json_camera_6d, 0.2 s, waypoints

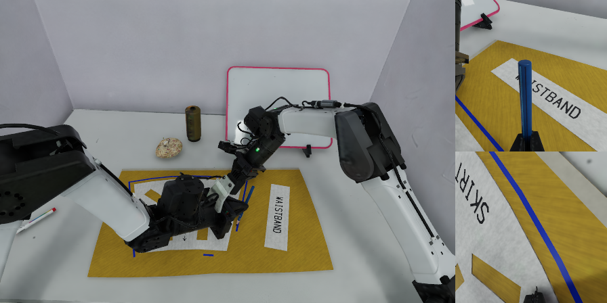R 14 89 829, -64 72 27, 48 10 87, 0. L 34 132 692, 80 -6 60, 52 57 -64, 6. Camera 620, 4 -76 -65
{"right": {"position": [0.014, 0.089, 0.829], "rotation": [-0.601, -0.685, 0.412, 0.484, 0.098, 0.869], "gripper": 0.000}, "left": {"position": [0.034, 0.132, 0.692], "rotation": [0.308, -0.818, -0.486, 0.518, 0.572, -0.636], "gripper": 0.006}}

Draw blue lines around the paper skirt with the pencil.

{"right": {"position": [0.017, 0.096, 0.832], "rotation": [-0.607, -0.671, 0.426, 0.500, 0.095, 0.861], "gripper": 0.000}, "left": {"position": [0.015, 0.177, 0.668], "rotation": [0.385, -0.815, -0.432, 0.473, 0.576, -0.666], "gripper": 0.000}}
